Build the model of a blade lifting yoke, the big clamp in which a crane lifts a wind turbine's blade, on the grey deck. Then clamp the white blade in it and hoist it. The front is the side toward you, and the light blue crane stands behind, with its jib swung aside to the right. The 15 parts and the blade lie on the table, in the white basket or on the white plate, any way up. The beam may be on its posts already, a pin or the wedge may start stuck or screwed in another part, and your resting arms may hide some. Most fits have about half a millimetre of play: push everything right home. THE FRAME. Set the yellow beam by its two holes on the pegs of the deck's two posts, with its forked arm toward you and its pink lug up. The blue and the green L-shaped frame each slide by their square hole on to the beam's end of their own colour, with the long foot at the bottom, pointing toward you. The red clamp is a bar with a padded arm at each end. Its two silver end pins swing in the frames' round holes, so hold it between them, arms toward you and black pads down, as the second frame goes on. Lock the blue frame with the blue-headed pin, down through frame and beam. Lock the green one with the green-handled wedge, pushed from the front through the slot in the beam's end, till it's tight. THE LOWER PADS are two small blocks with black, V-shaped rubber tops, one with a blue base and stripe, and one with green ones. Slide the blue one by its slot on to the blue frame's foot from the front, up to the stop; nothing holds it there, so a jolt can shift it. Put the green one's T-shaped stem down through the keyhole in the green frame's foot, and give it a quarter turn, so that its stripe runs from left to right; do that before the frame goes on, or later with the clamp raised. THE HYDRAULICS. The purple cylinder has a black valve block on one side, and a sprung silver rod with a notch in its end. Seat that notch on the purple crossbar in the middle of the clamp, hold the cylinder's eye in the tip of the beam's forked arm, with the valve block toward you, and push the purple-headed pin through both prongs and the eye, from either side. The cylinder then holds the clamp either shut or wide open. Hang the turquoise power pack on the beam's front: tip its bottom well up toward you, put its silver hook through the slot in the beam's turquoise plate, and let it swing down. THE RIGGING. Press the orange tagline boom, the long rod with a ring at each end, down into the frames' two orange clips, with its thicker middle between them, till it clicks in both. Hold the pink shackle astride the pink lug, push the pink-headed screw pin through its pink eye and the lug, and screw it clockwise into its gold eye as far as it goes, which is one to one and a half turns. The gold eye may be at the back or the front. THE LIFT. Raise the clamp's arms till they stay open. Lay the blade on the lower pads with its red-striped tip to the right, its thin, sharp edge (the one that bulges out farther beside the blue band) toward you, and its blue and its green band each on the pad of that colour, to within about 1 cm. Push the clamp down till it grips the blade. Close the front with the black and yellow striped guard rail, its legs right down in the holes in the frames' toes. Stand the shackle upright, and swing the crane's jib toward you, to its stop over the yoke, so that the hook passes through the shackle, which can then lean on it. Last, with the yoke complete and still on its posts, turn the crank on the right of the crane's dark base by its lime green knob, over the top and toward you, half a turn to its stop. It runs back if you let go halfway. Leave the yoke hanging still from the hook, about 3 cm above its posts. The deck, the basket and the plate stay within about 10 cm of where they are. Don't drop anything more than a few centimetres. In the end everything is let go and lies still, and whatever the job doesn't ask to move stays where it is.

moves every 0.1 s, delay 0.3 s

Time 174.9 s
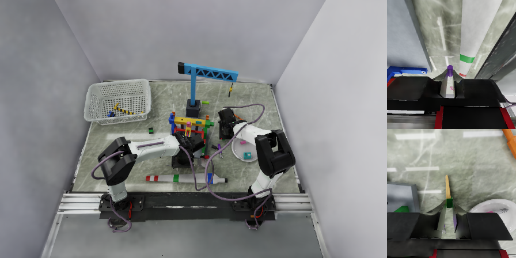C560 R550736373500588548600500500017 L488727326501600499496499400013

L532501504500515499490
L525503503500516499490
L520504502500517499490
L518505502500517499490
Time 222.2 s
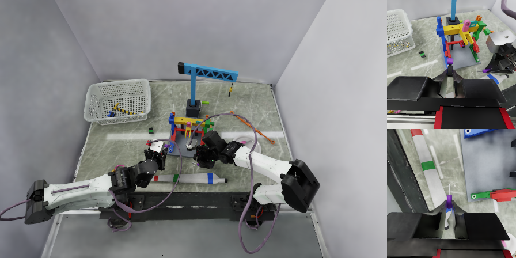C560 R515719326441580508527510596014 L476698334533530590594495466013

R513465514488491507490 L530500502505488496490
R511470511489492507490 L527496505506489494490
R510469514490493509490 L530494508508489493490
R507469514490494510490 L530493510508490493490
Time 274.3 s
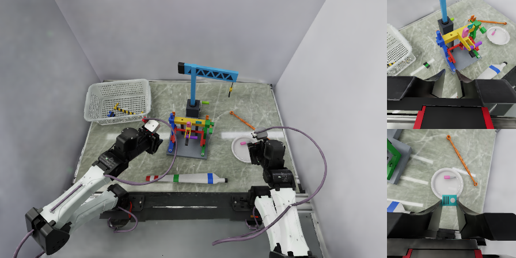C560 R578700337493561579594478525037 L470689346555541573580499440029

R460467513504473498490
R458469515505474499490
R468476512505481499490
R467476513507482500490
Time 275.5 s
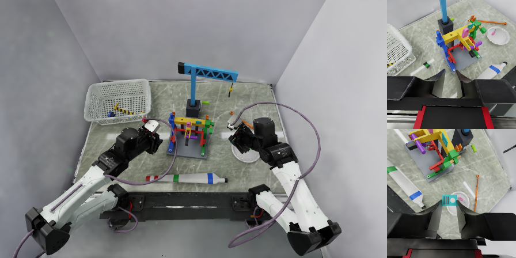C560 R550684343451564558559475577037 L470689346555541573580499440029

R453477521513481506490
R451480521513480506490
R456481520512482506490
R457485519511482506490
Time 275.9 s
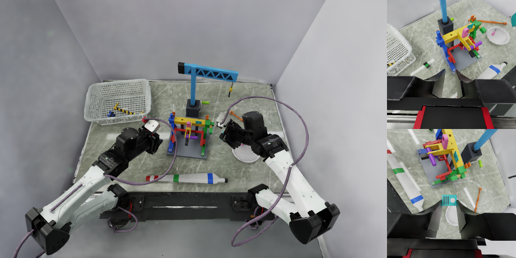C560 R540684347441564550545474586037 L470689346555541573580499440029

R458486518511483507490
R459487517511484507490
R462490516511485507490
R466490515511487507490
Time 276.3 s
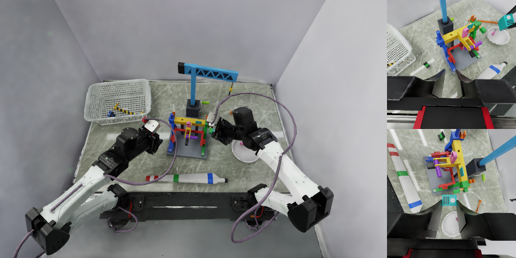C560 R529686351433562541531473591037 L470689346555541573580499440029

R468491515511488507490
R470495515510489506490
R473499514508491506490
R478498512507493505490
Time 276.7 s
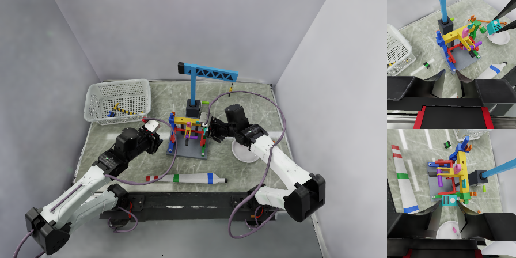C560 R521689354428560535521471593037 L470689346555541573580499440029

R481498509507494505490
R483499507506494505490
R485500506506494504490
R486504505504495504490
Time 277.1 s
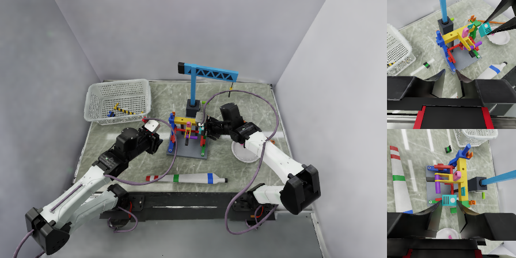C560 R516691358425557532515468593037 L470689346555541573580499440029

R487504504504496503490
R488504504503496503490
R488504503503496503490
R489504503503496503490
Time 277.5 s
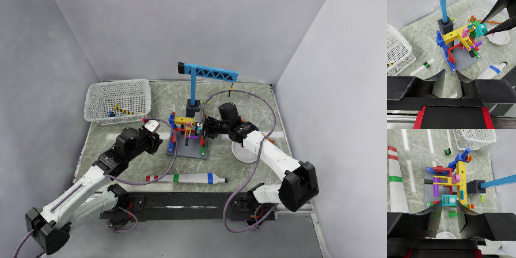C560 R515692359423556531514466593037 L470689346555541573580499440029

R490502502503496503490
R491499501503497503490
R491498501503497503490
R492497500503497503490
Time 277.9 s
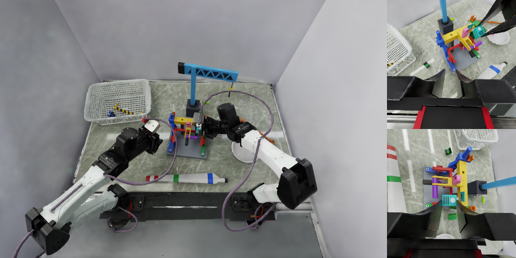C560 R514694360423556531513466593037 L470689346555541573580499440029

R492497500503497503490
R493498500502497502490
R495499500502498502490
R497499500
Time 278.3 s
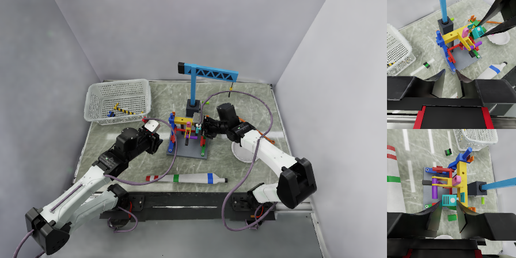C560 R513694360422555530512466593037 L470689346555541573580499440029

hold
hold
hold
hold
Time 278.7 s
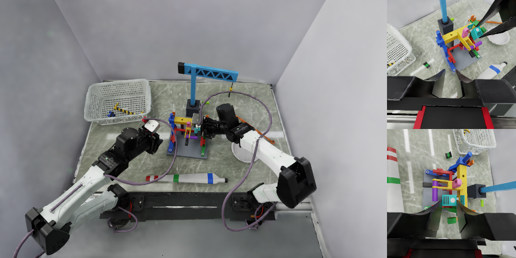C560 R511694360420553530511464593037 L470689346555541573580499440029

hold
R501500502
R502499504501500500490
R503500505
R503500507501500501490
R503501507
R503501508
R504501510
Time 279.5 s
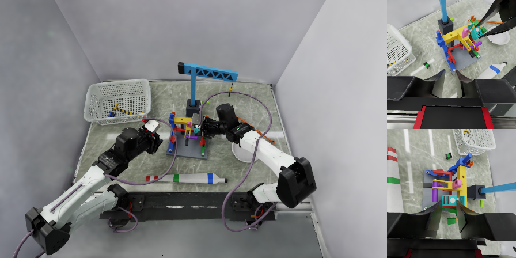C560 R511694360420552529510463593037 L470689346555541573580499440029

R505501511
R505500511501501500490
R504498511
R504496510
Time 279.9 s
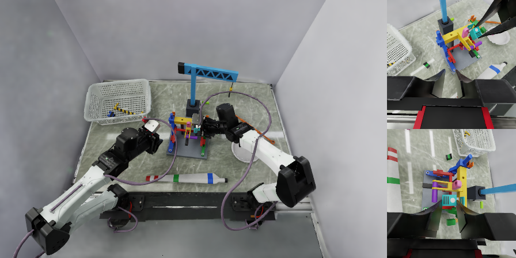C560 R511694361419552528509463593037 L470689346555541573580499440029

R503495509
R503495509
R503495509
R503495509
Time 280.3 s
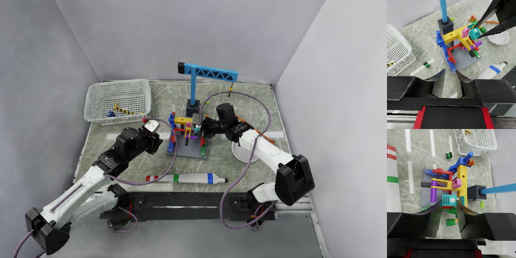C560 R511696361419552528508464593037 L470689346555541573580499440029

R503494508
R501493506
R501493505
R501494505502502500490
R501495505502502500490
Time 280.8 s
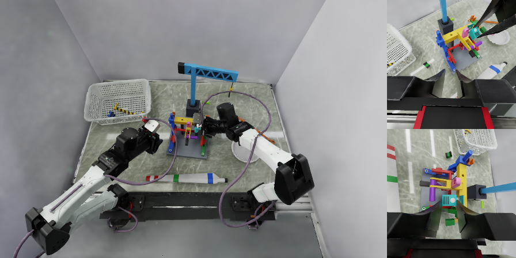C560 R512696362419552528509464593037 L470689346555541573580499440029

R501495505502502500490
R501496505502502500490
R501496505502502500490
R501497504502502500490
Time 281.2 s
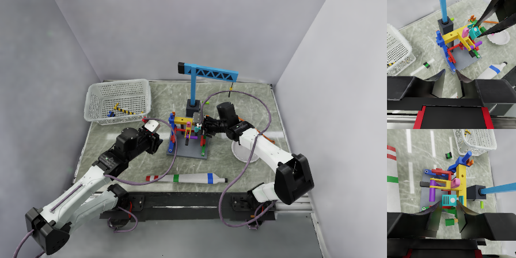C560 R511695362419552527508464593037 L470689346555541573580499440029

R501497504
R501497504
R501497504
R500497504
R500497504
R501497503
R500497503
R501498503
R501498503
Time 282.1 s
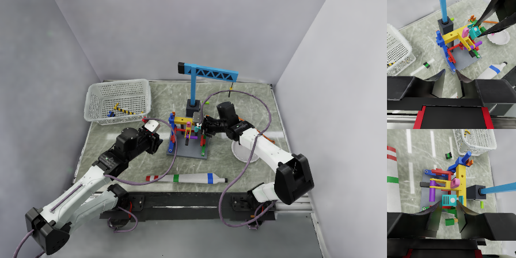C560 R511695362419552527509465593037 L470689346555541573580499440029

R500498503
R500498503
R499498500
R499498497
R499498497
R498497495
R498497493
R499497492
R499497493
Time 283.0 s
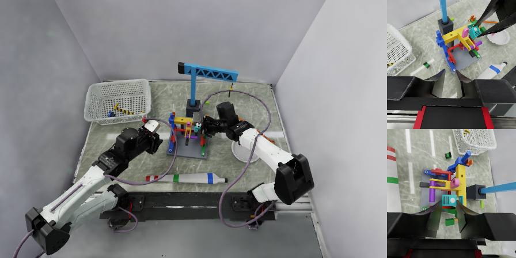C560 R511695362420552528510465593037 L470689346555541573580499440029

R499499493
R499502493
R499502493
R499502493
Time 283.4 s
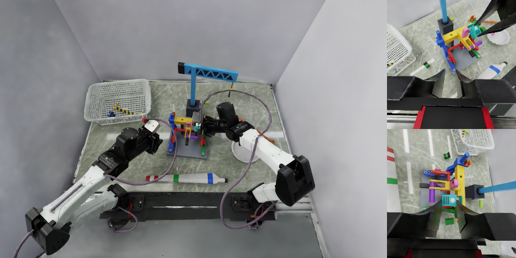C560 R511694362420552530511463592037 L470689346555541573580499440029

R499503493
R499504493
R499506494
R499507494498497499490
R499507494497497499490
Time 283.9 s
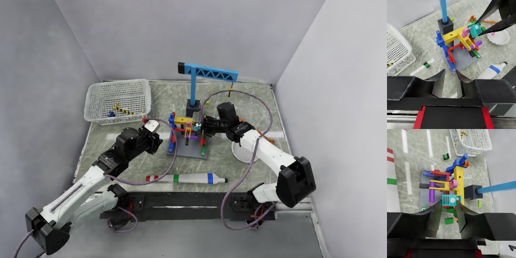C560 R511693362420551531511461592037 L470689346555541573580499440029

R499507494497497499490
R499507494497497499490
R499506495497498499490
R499506495497498499490
R500506495497498499490
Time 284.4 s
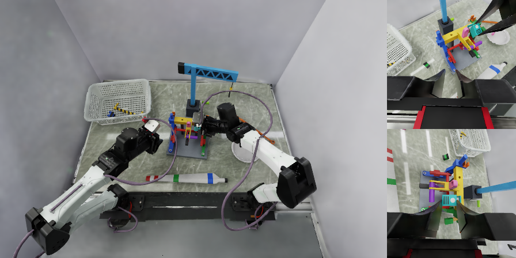C560 R511692362420550532511461591037 L470689346555541573580499440029

R500506496497499499490
R500506496497499500490
R500506496497499500490
R500505496497499500490
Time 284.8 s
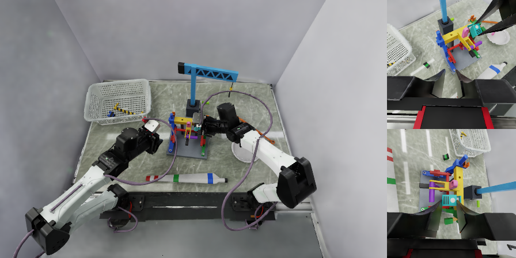C560 R511692362420550532511460591037 L470689346555541573580499440029

R499505496497499500490
R499505496497499500490
R500504496497499500490
R500504497
R500502498
R501502498
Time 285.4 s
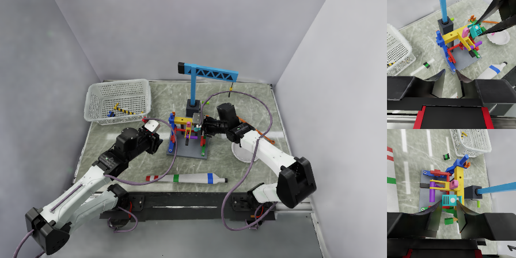C560 R511693362419551531510460591037 L470689346555541573580499440029

R501502499
hold
hold
hold
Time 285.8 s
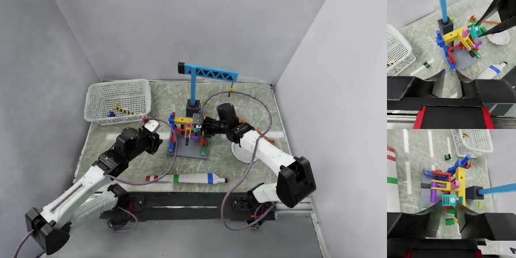C560 R511694361419551529509461592037 L470689346555541573580499440029

hold
hold
hold
R501500499499498500490
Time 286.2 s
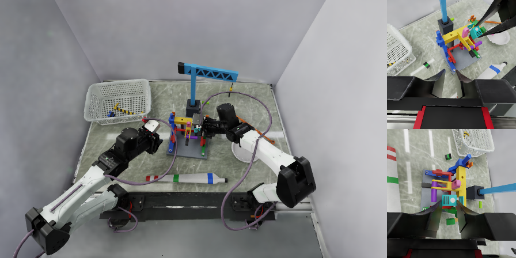C560 R511694361419551529509462592037 L470689346555541573580499440029

R503501498499496500490
R504500499499493500490
R505498501500491500490
R503495504501492500490
R500490506503493500490
R498486507504495501490
R498485508505496501490
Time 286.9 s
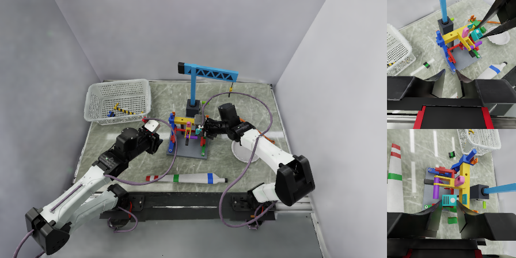C560 R513697360419553523505467594037 L470689346555541573580499440029

R499487508504498502490
R499488508504498501490
R499488507504498501490
R499488506504498501490
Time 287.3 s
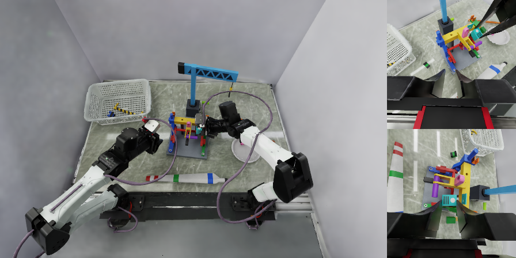C560 R513697361418554520502467594037 L470689346555541573580499440029

R499487506505499502490
R499487507505500502490
R497487507505501502490
R496487507505502502490
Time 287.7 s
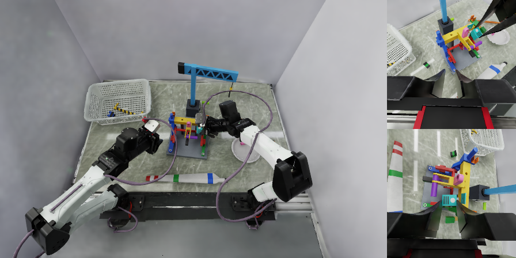C560 R514697361418554520501467595037 L470689346555541573580499440029

R495487507505503502490
R495488507504504502490
R496489507504504501490
R497489507504504501490
R497489507505503501490
R497489507505503501490
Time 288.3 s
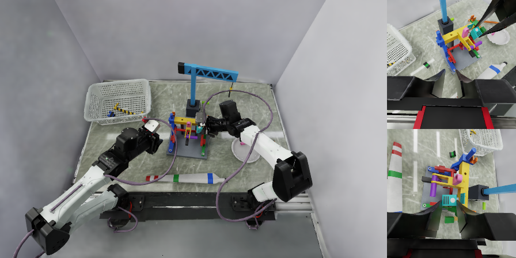C560 R514697362418553520502467595037 L470689346555541573580499440029

R497489507505503500490
R498489507505502500490
R499489507505502501490
R499489507505501501490
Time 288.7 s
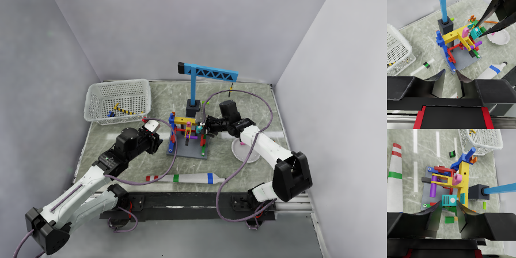C560 R514697362418554521504468595037 L470689346555541573580499440029

R499489506505501501490
R499489506505501502490
R499490505505500502490
R500491505504500501490
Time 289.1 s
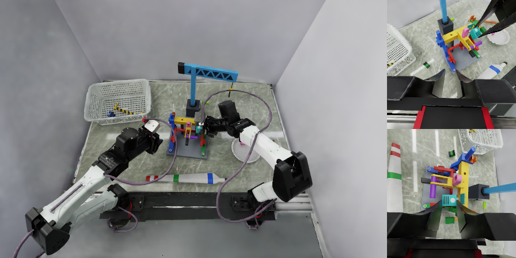C560 R513697362419554522504468595037 L470689346555541573580499440029

R499494504504499501490
R499496504503499501490
R499497504
R499497504
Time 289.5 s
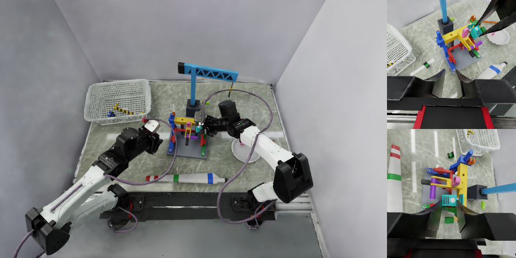C560 R513695362418553523505467594037 L470689346555541573580499440029

R500497504
R500497504
R500497504
R499497502
R499497499503498500490
R499498497503497500490
R499498494502496500490
R500498494502497500490
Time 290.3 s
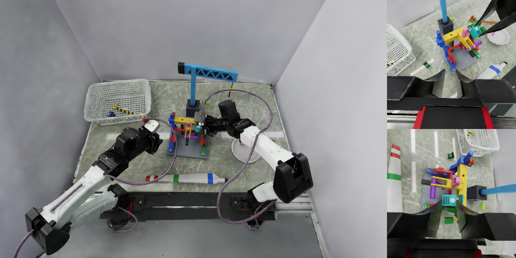C560 R513695362418553523504466594037 L470689346555541573580499440029

R500499494
R501502494
R502503495498499500490
R502503496
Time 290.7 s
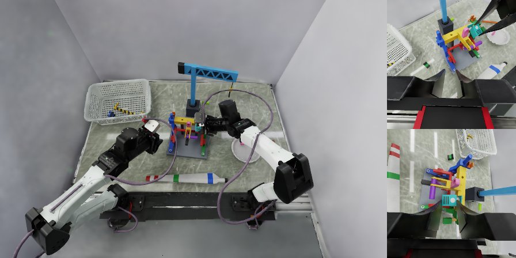C560 R512693362417551523502462593037 L470689346555541573580499440029

R503503496
R502503497498498500490
R502503497498498500490
R502503497497498500490
R502503497497499500490
R502503497497499500490
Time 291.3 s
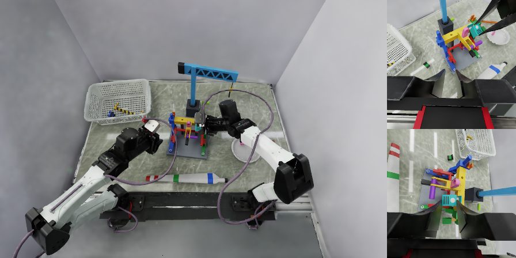C560 R512693362417551523501461592037 L470689346555541573580499440029

R502503497497499500490
R502503497497499499490
R502503497497500499490
R501503497497500499490
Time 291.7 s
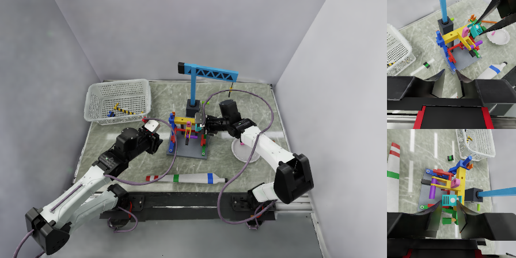C560 R512693362417551522500461592037 L470689346555541573580499440029

R500503497
R500503497
R500503498
R500503498
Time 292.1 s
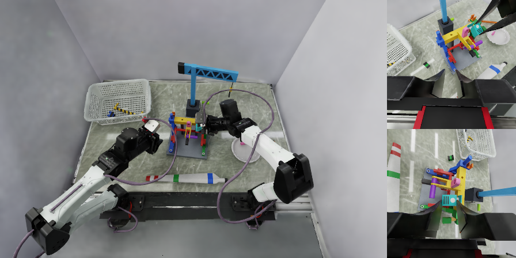C560 R513693362417551521500461592037 L470689346555541573580499440029

R500503498
R500503498
R500503498
R500503498
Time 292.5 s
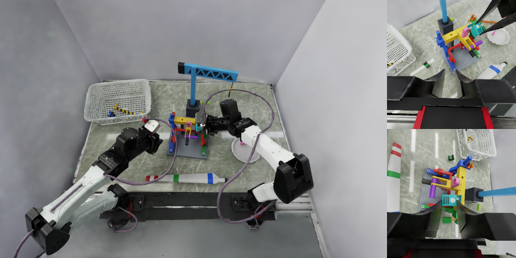C560 R513693362417551521500462593037 L470689346555541573580499440029

R500503498
R500503498
R500503498
R500503498
R500503498
R500502498
R500502498
R500502498
R500502498
R500502498
R499502499499501499490
R499502501498502499490
R498502502498503499490
R498501504499504499490
R497501504500505499490
R498501506500506498490
R498501508501507498490
R498501508501507498490
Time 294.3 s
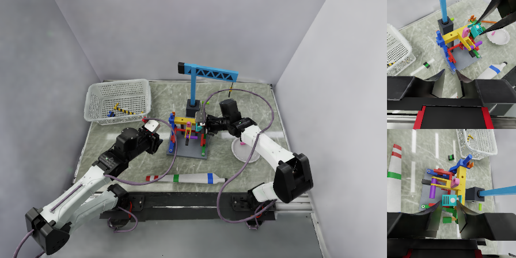C560 R513693362417552521502464593037 L470689346555541573580499440029

R498501509501506499490
R499501510501505499490
R499501508501504499490
R499501506501503499490
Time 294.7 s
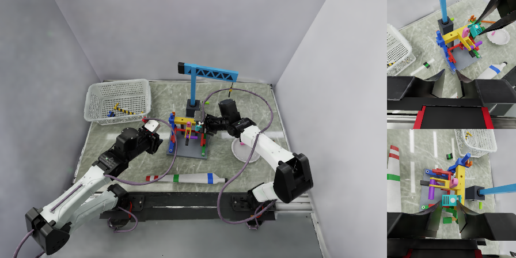C560 R512693363418552524505465593037 L470689346555541573580499440029

R499501503
R499501503
R499501503
R499501503
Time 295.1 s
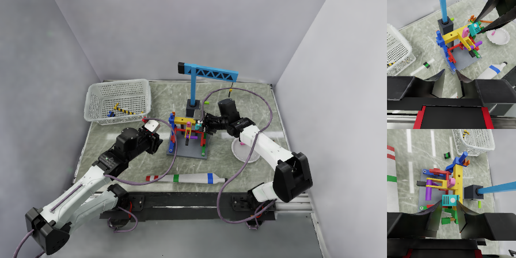C560 R512693364419552527508464593037 L470689346555541573580499440029

R500501502
R500501501
hold
hold
hold
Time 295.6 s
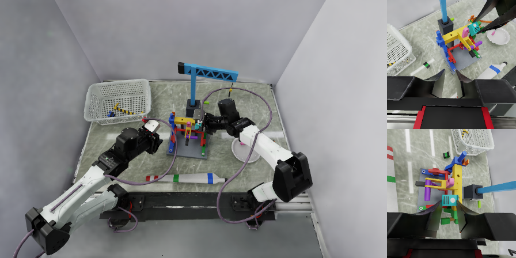C560 R512693365420552528509464593037 L470689346555541573580499440029

hold
R499499503504500500490
R499497505508500500490
R499498506514500500490
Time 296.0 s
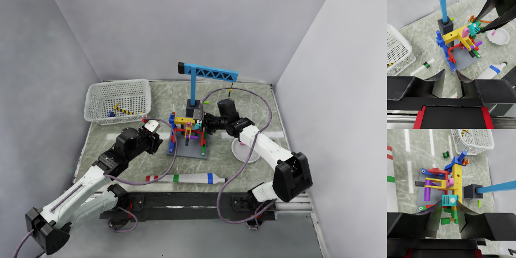C560 R512694365420553528509464593037 L470689346555541573580499440029

R499499506518500501490
R500499505523500500490
R500499504524499500490
R500500503525499499490
R500501503524499499490
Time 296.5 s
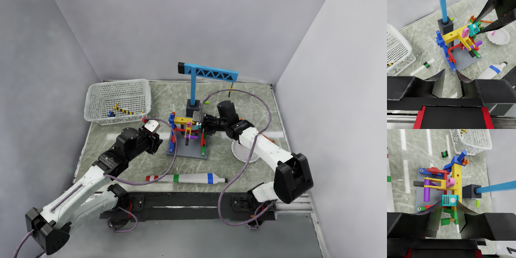C560 R512694365420551532509458590037 L470689346555541573580499440029

R500502503524499498490
R500502502523500498490
R500503502522500498490
R500503502520500498490
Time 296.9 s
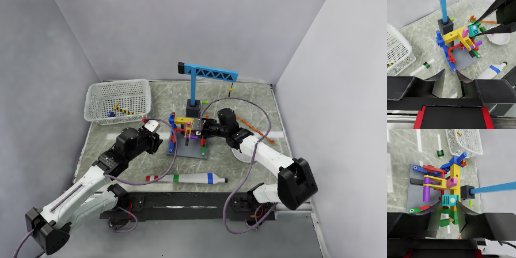C560 R512696365421545540509442581037 L470689346555541573580499440029

R500504501516499498490
R500504500512499498490
R500503500509499499490
R500503500507499499490
